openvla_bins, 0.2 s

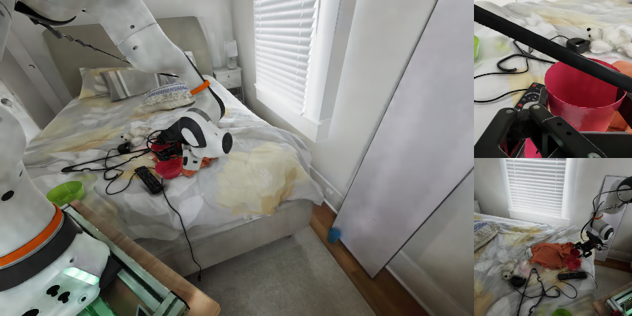R -312 -39 795, -83 2 56, 44 -59 67, 72. Camera 527, -8 -81 -59

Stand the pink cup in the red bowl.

133 142 135 126 128 130 94
